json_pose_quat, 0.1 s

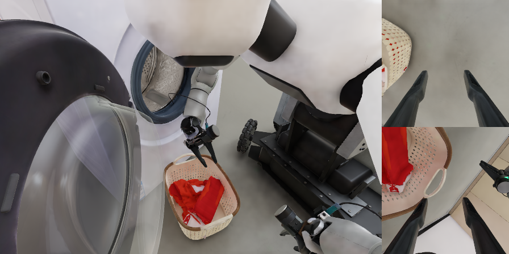R 76 -111 259, -18 74 -65, -53 49 69, 41. L -5 174 196, -4 -31 -95, -32 91 -28, 41. Camera 320 233 738, -34 -71 -62, -90 44 0
{"right": {"position": [0.076, -0.111, 0.259], "rotation": [0.038, -0.292, 0.862, 0.414], "gripper": 0.041}, "left": {"position": [-0.005, 0.174, 0.196], "rotation": [0.045, 0.158, -0.975, 0.149], "gripper": 0.041}}

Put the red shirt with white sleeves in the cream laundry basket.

{"right": {"position": [0.073, -0.113, 0.261], "rotation": [0.031, -0.295, 0.861, 0.413]}}
